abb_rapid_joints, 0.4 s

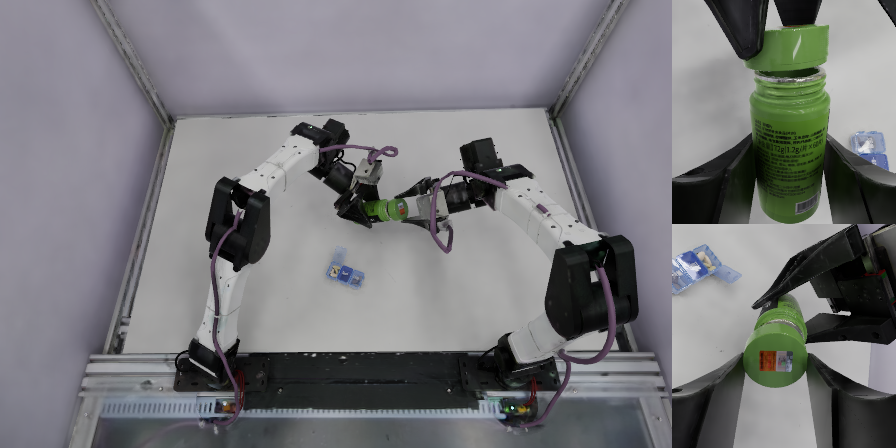R joints 13 89 64 -40 -65 -104, 307 -89 179, -3 93 -38, 75 27 60, 48. L joints -29 130 113 -70 64 81, 326 -32 127, -42 -80 -43, -90 42 10, 49. Camera -170 15 955, 49 4 -87, 0 -100 -4
T_ROB_R: MoveAbsJ [12.9,88.8,64.1,-40.2,-65.0,-103.9], vmax, fine, tool0;
T_ROB_R: g_MoveTo 48.3;
T_ROB_L: MoveAbsJ [-28.9,130.2,113.3,-69.8,64.4,80.8], vmax, fine, tool0;
T_ROB_L: g_MoveTo 48.9;

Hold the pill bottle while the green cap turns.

T_ROB_R: MoveAbsJ [12.9,88.9,64.1,-40.3,-64.9,-103.6], vmax, fine, tool0;
T_ROB_R: g_MoveTo 4.7;
T_ROB_L: MoveAbsJ [-29.6,131.8,114.4,-70.0,66.3,78.5], vmax, fine, tool0;
T_ROB_L: g_MoveTo 4.3;
